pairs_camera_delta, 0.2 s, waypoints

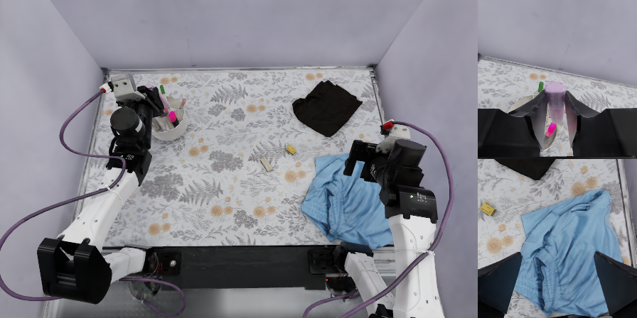R 363 14 751, 12 -41 90, 99 15 -6, 93. L -252 -196 741, -8 -92 38, 97 -16 -19, 22. Camera 896, -1 -37 -93

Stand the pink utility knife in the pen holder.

R: position x=+0 y=+0 z=+0 | L: position x=-19 y=-22 z=-12 rotation rx=+3.1 ry=+1.1 rz=+3.1 grip=-22
